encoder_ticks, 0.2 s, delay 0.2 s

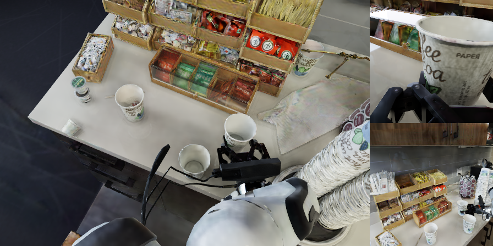R joints -37 14 14 -141 113 117 21, 583 -48 81, 80 56 -22, 57 -82 0, 71. Camera 196 -82 848, 41 22 -88, 46 -89 0
1622,2204,2208,449,3338,3383,2291,71

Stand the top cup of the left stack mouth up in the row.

1619,2251,2205,462,3342,3377,2253,71
